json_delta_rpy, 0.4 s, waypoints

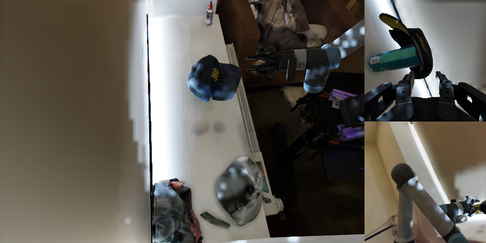R 575 -59 254, 96 -8 -27, 24 -28 93, 36. Camera 800 591 975, 3 -45 -89, -100 -8 0

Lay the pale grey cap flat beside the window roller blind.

{"arm": {"position": {"x": -18.9, "y": 0.5, "z": 10.1}, "rotation": {"roll": -0.1, "pitch": -0.1, "yaw": -0.1}}}
